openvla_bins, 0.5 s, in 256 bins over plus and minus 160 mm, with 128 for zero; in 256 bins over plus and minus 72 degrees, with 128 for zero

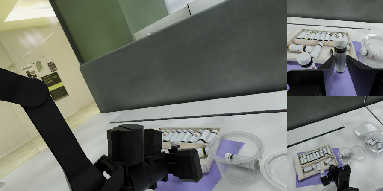R 84 158 467, 64 -2 77, 75 -22 -63, 21. Camera 359, -37 -90 -25

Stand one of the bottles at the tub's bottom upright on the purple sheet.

127 133 131 136 126 129 48
